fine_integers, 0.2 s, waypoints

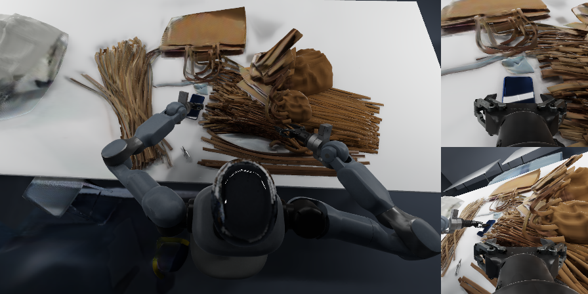R 430 -237 229, 65 51 -56, 30 -85 -42, 103. L 676 220 24, 62 -19 -76, -29 -96 0, 103. Camera -22 38 1215, 33 2 -95, 1 -100 -2
43043,-23688,22935,-23814,-1485,-10475,10320,67566,21963,2406,28280,-4138,10331,10320

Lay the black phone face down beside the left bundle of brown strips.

43037,-23685,22935,-23818,-1499,-10490,10320,67339,22029,1646,28310,-4140,10287,10320
